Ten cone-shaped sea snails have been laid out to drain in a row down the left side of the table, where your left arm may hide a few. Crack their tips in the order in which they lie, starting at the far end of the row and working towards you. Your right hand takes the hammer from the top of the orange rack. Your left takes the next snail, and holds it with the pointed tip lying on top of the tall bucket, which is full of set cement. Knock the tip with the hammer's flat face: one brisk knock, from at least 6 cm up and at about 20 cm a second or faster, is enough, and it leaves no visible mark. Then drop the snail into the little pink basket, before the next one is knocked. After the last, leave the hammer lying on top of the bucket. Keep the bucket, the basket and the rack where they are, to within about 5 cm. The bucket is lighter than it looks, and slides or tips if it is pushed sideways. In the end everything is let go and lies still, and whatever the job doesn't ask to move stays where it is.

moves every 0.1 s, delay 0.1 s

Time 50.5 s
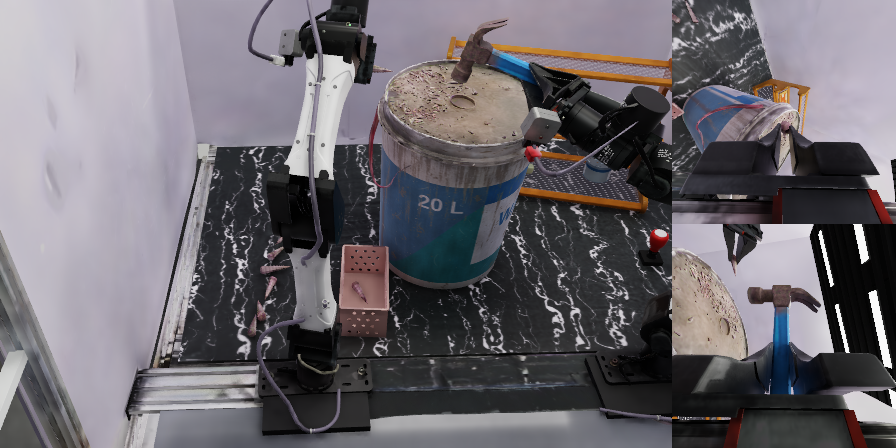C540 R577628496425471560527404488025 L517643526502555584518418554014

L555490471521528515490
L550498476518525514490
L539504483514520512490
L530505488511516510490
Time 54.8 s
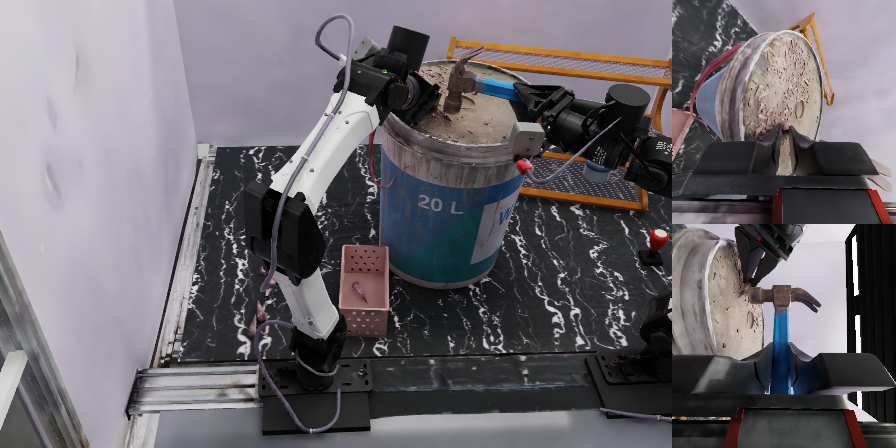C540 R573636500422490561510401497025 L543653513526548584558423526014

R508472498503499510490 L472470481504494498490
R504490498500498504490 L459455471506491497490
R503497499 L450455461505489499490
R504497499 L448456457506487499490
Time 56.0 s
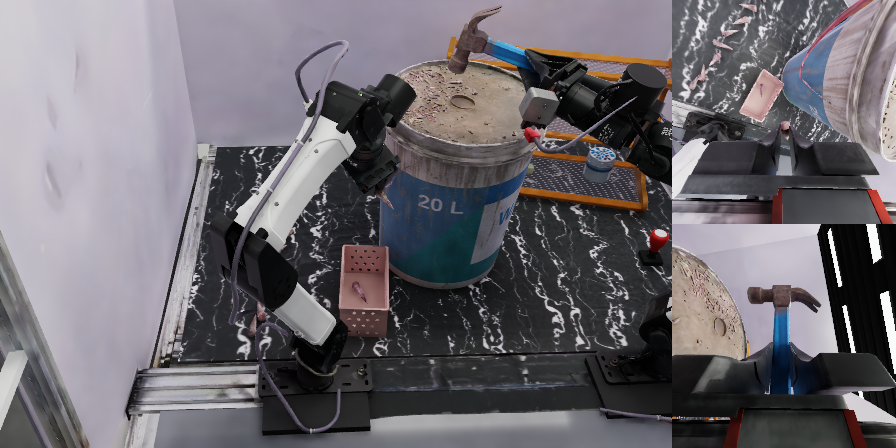C540 R575625500423477560523403493025 L517677479496580560581468548014

R498504501 L495567518508495512490
R498503501 L501566524512495508490
R499502501 L507557529516495503490
L512547532519495499490
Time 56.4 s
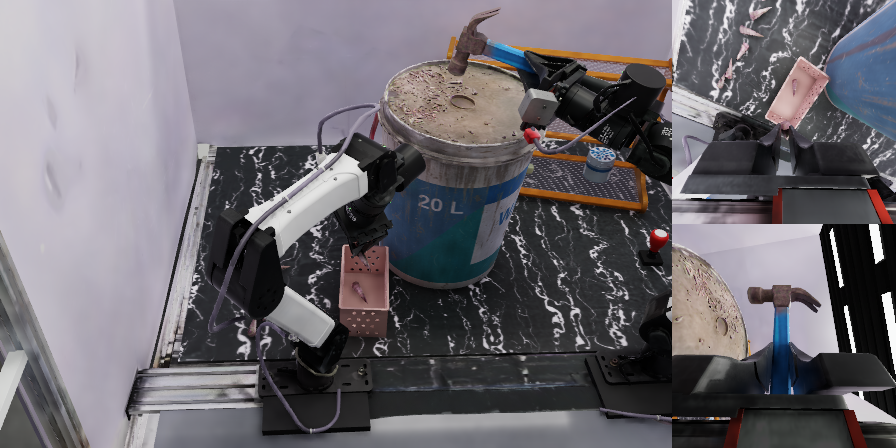C540 R575625500423479560522403494025 L511707474477585548588497548014

L516528534521494494490
L517516535522494491490
L517500534522494489490
L515492532521494490490
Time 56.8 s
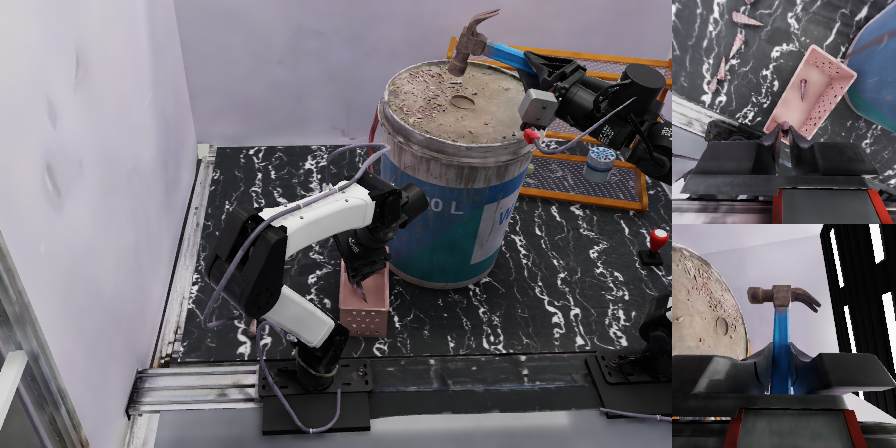C540 R575626500423479560522403494025 L511722474473583548588502547014

L513486530520494491490
L511485528518494492490
L510485526517494492490
L509486525517494492490
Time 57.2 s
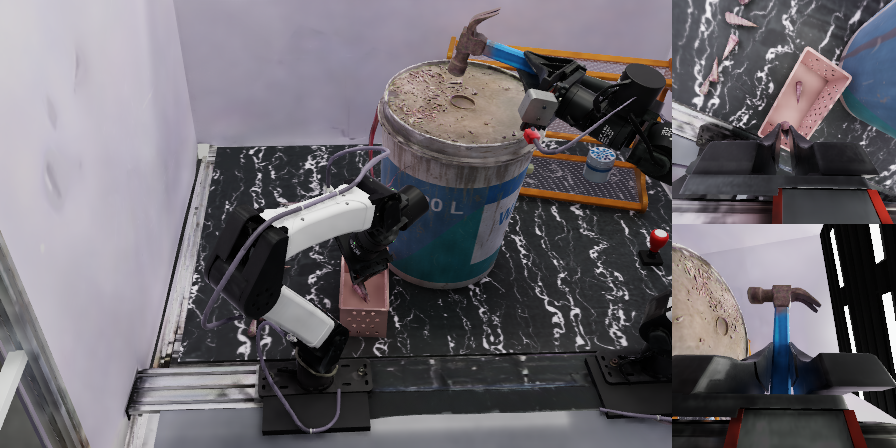C540 R575626500423479560522403494025 L512723476475582551588498547014

L509486523516494493490
L507489520513495495490
L506493515509497497490
L505496510506499498490
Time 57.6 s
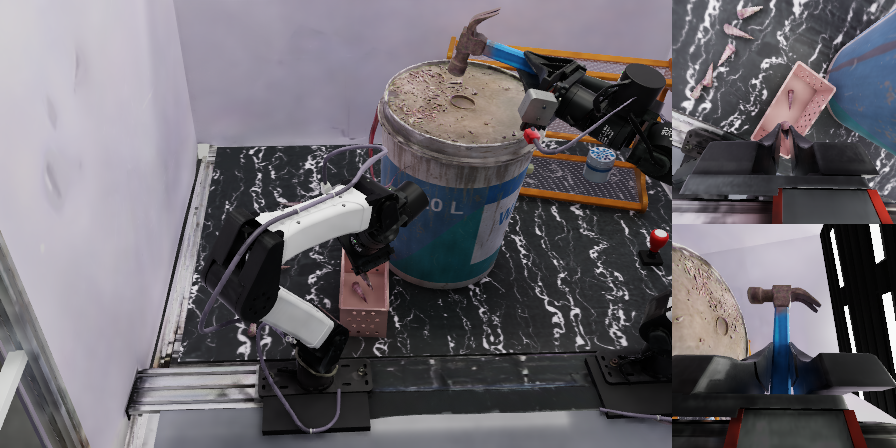C540 R575626500423479560522403494025 L513720480476578558586489551014

L504498506503500499490
L502500502
hold
L500502498
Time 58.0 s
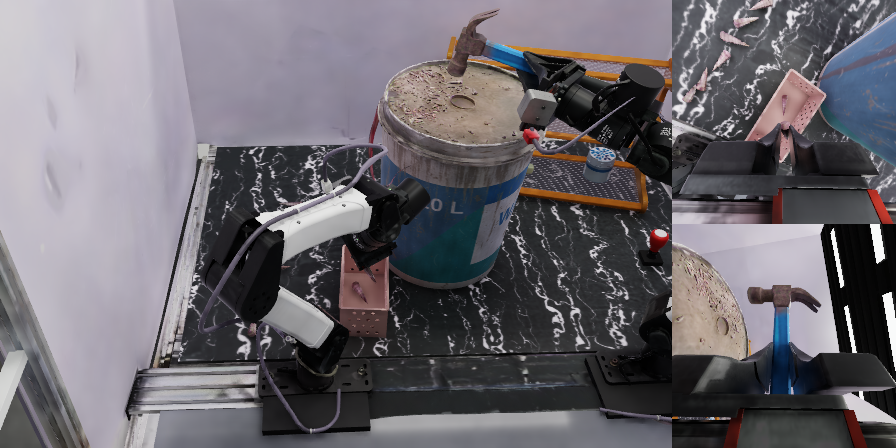C540 R575626500423479560522403494025 L514719483476575562585485551014

L500502498
L500502498
L499501498
L499501498
L499501498
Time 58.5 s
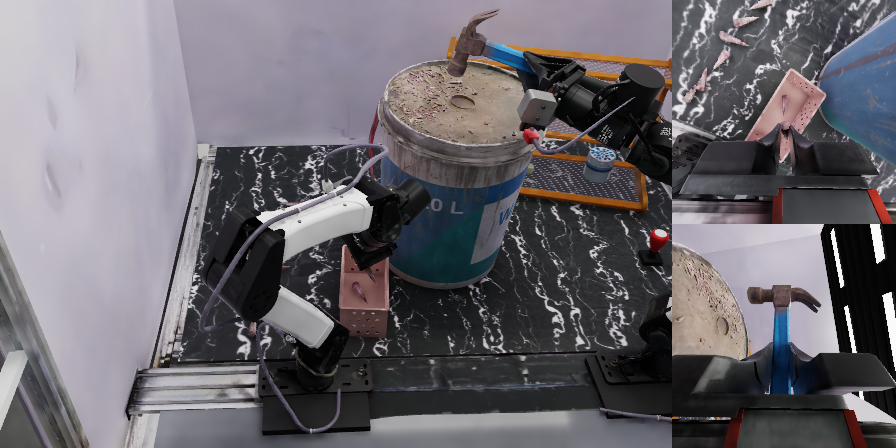C540 R575626500423479560522403494025 L514719483476575561585485551014

L499501498
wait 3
L499511499
L499523499
L500532500
L503533503
L507519506503501495518
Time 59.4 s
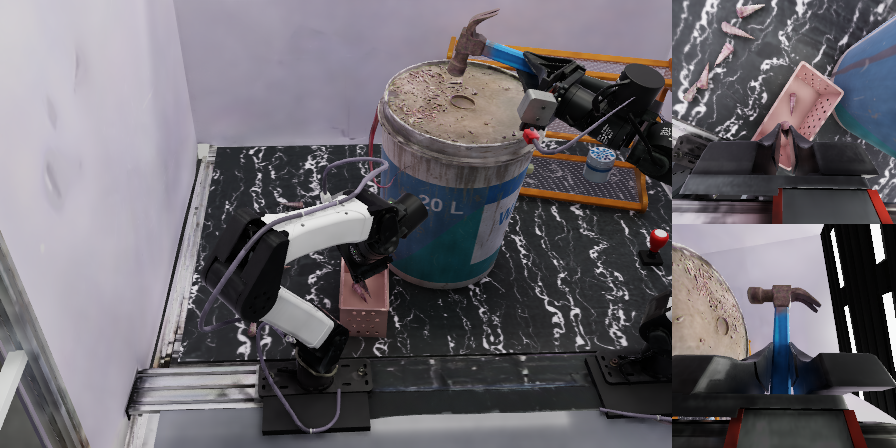C540 R575626500423479560522403494025 L512727480473576559585490551014

L509507508503501495518
L510498508503500495517
L509496507503500496500
L507497505502500496500
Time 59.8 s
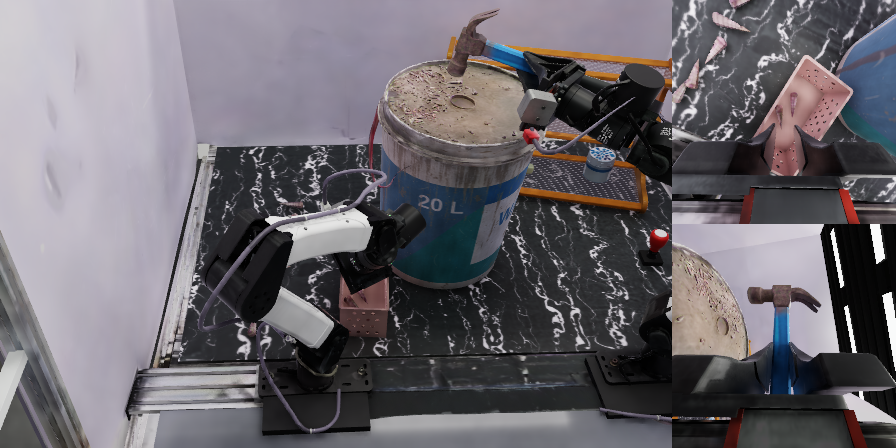C540 R575626500423479560522403494025 L512731481475576560586489550031

L506497505502500497500
L505497504501500497500
L503489503501499497500
L500480502
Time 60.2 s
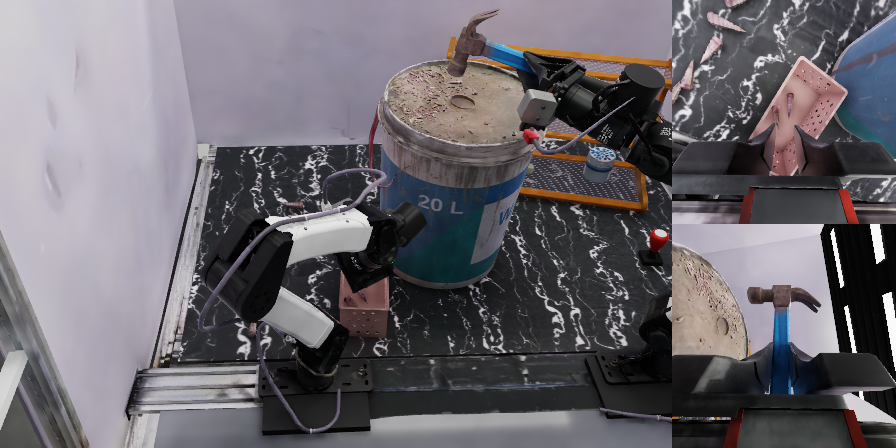C540 R575626500423479560522403494025 L513731482476576561585487550031

L490465504501492494500
L480453506502485490500
L466456511502476488500
L459465515501471487500
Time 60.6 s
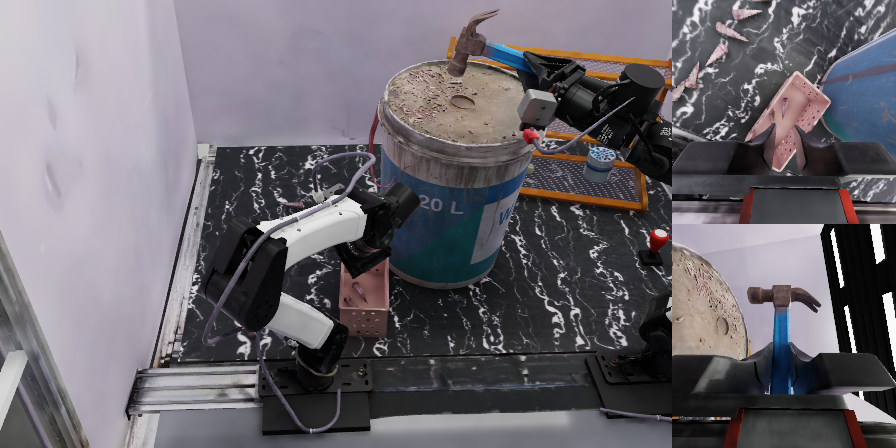C540 R575626500423479560522403494025 L511721485477575561578477558031

L455482525499468489500
L457490536499468490500
L462500552498472492500
L467504568499475493500
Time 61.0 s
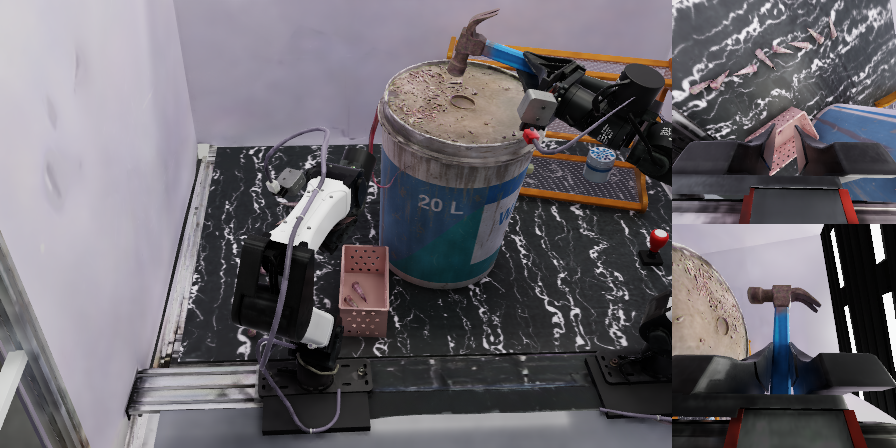C540 R575626500423479560522403494025 L495715493463578550550471582031

L472507580500481496500
L475508586501484498500
L479509587500488500500
L480511586499490502500
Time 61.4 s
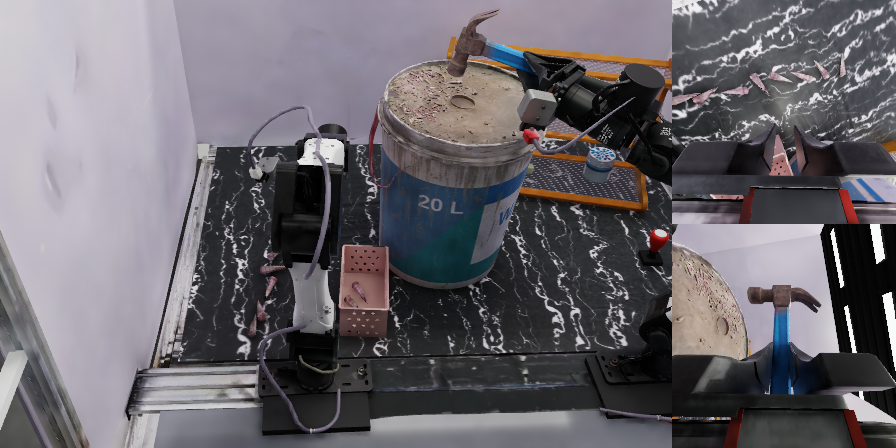C540 R575626500423479560522403494025 L486722514456583533531480593031

L481516582496492504500
L482520576493493506500
L483520568491494508500
L483521558488495510500
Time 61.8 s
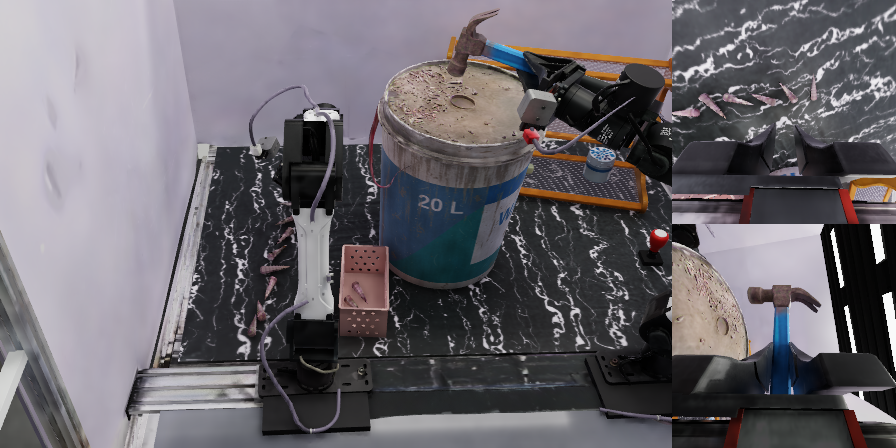C540 R575626500423479560522403494025 L482730542453584526526485595031

L485519541488496510500
L486516527488496510500
L489509507490497508500
L491502497492497506500
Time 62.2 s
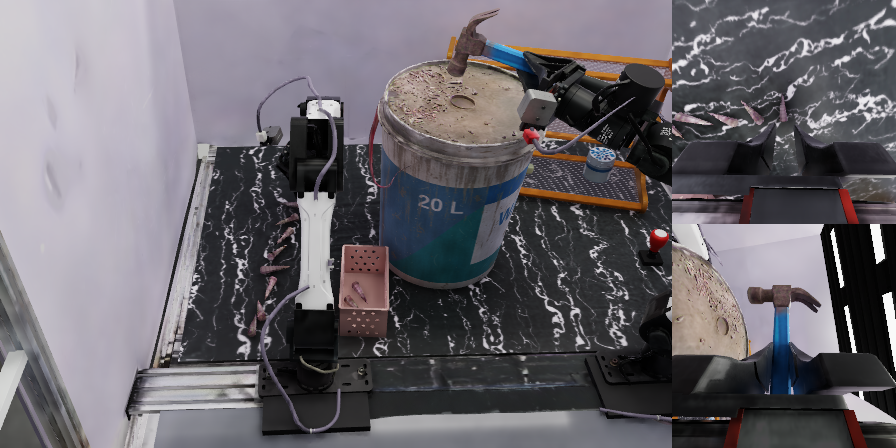C540 R575626500423479560522403494025 L480739561447583519525494597031

L493497490494498505500
L494494493497498504500
L495495495498498504500
L495496496498498504500
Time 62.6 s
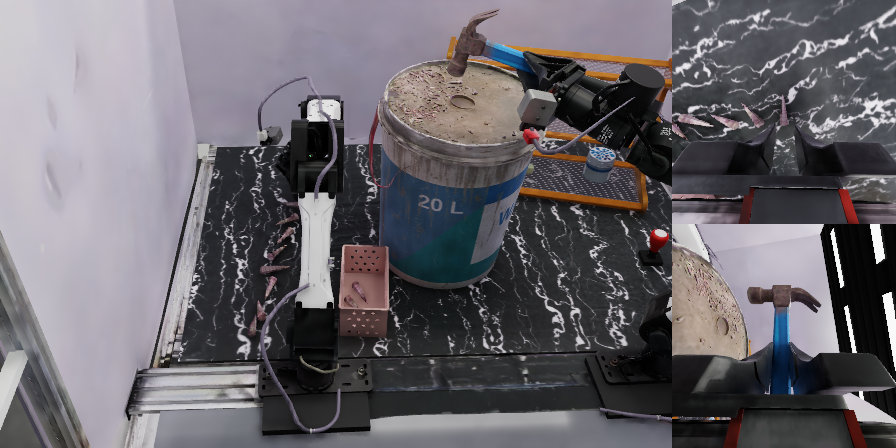C540 R575626500423479560522403494025 L479740561446583515524498597031

L495496496498498503500
L495496496499498503500
L495497496499498503500
L497498497
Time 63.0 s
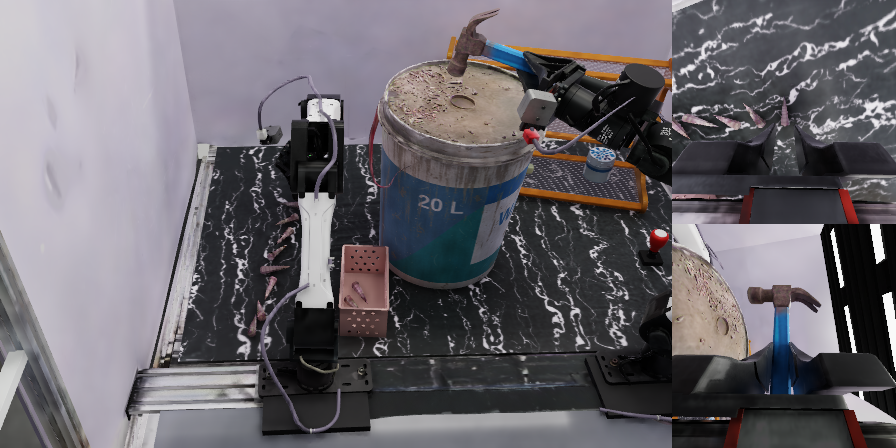C540 R575626500423479560522403494025 L479739560444582514524500597031

L498499498
hold
hold
hold
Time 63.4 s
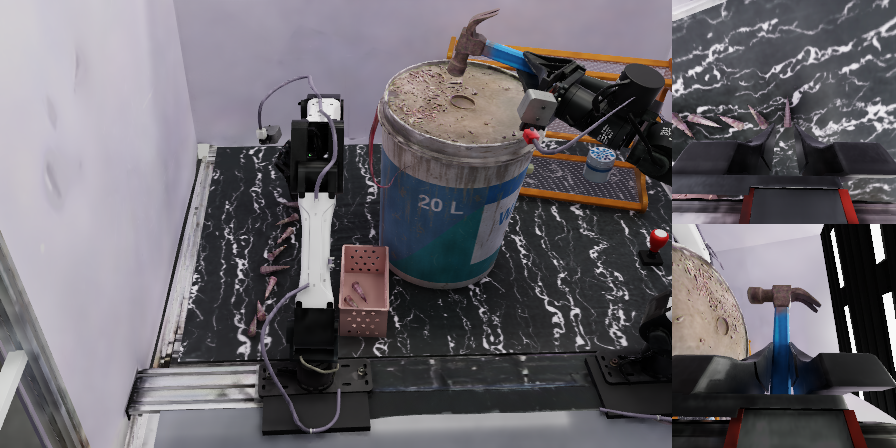C540 R575626500423479560522403494025 L478739559443581512522501597031

hold
L501507503
L500513504
L501520505
L500524505
L501523504
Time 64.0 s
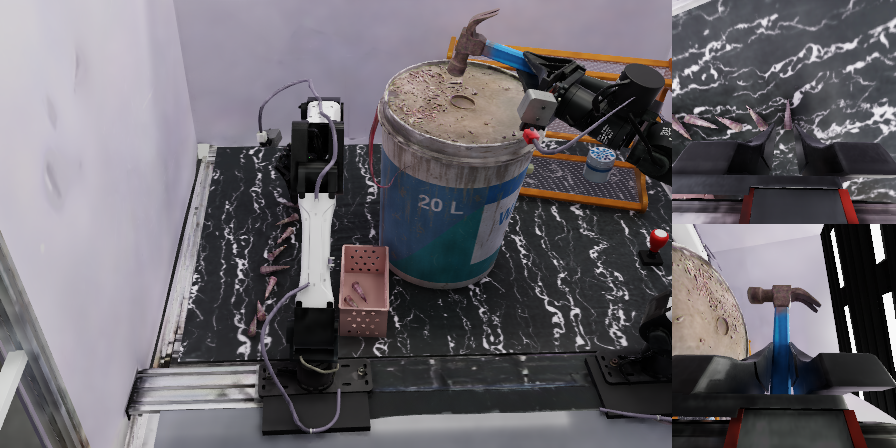C540 R575626500423479560522403494025 L478742559443581511522502597031

L501523502
L501518500
L500513500
L500509499
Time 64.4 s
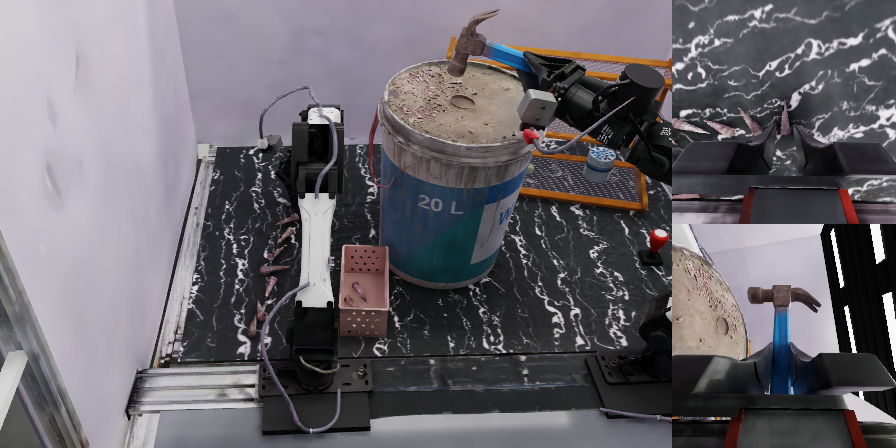C540 R575626500423479560522403494025 L478746560443581512522501597031

L500508498
L501508497
L501508497499501499495
L501506498499501499495
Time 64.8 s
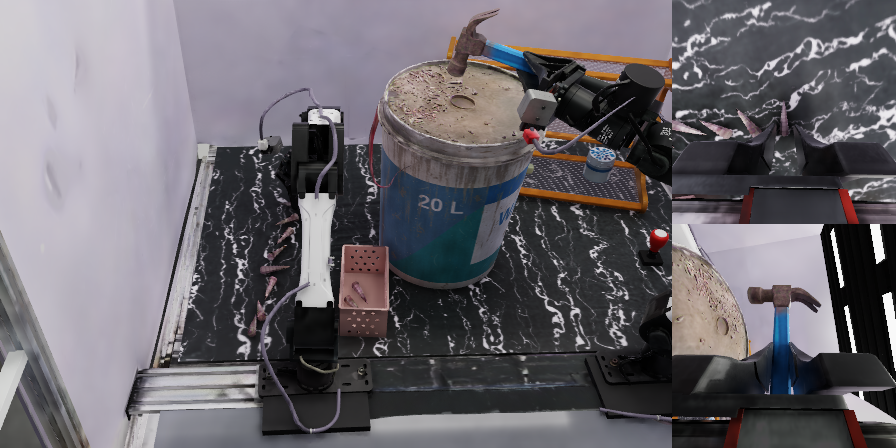C540 R575626500423479560522403494025 L478747561443581513522501597031

L501503499
L501503497
L501503497
L501503497
L501503497499501499494
L501502497499501499494
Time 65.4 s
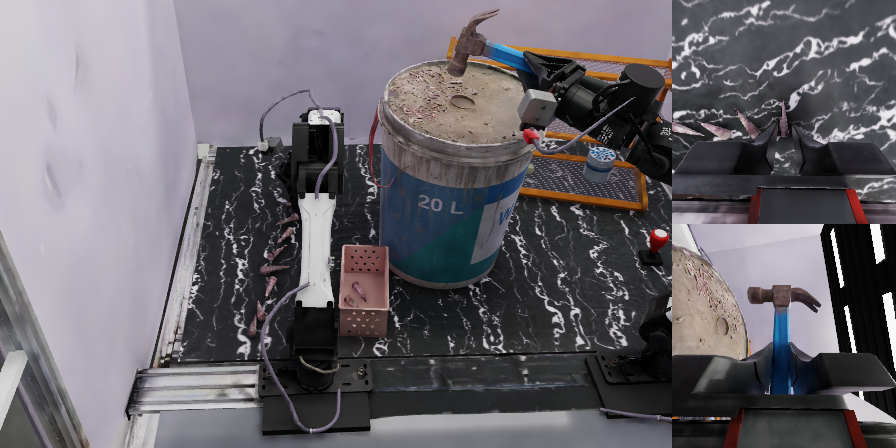C540 R575626500423479560522403494025 L478747561443581513522500597026

L501502496498501499475
L501502496498501499478
L502502496498501499486
L502501496498500499486
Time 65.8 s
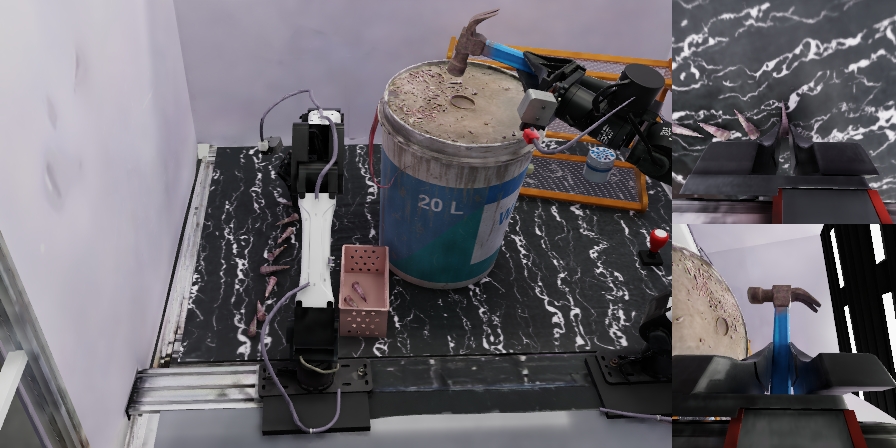C540 R575626500423479560522403494025 L478747561442580514522499597014

L502501496498500499486
L502483498500501498490
L502465499502501497490
L503438495504501495490
L503412492506501493490
L504387490512502491490
L504374487515503490490
